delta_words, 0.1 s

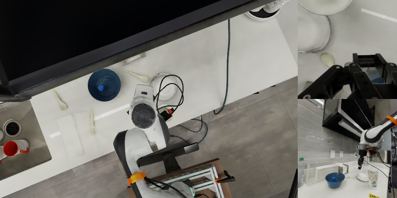R -41 849 15, -8 99 14, -79 2 -61, 32. Camera 1013, 0 100 4, 100 0 0

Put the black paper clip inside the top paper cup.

R right 44 up 13 near 30 tipnear 3 close 32
